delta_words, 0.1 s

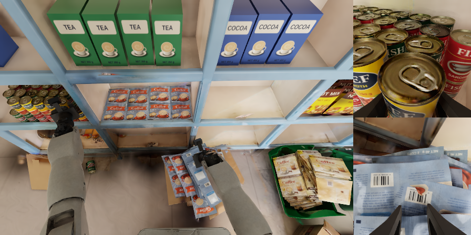R 137 932 357, -16 89 43, 94 0 35, 29. L -546 703 532, -45 25 86, 89 -1 46, 51. Base. Camera 833, 1 83 56, 100 -2 0

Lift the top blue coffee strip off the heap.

R right 4 near 10 tipnear 1 open 1 L close 41
